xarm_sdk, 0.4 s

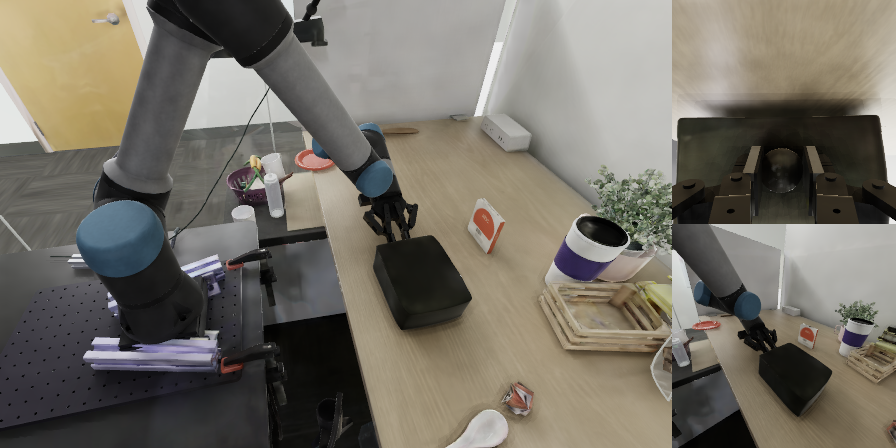R 506 39 49, 3 -89 -46, 100 3 0, 22. Camera 253 -451 577, 16 73 -67, 98 -22 0
arm.set_servo_cartesian([505.5, 39.3, 48.7, -179.5, 62.8, 92.2])
arm.set_gripper_position(220)

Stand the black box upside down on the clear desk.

arm.set_servo_cartesian([505.5, 42.1, 39.7, -179.2, 62.8, 92.6])
arm.set_gripper_position(0)
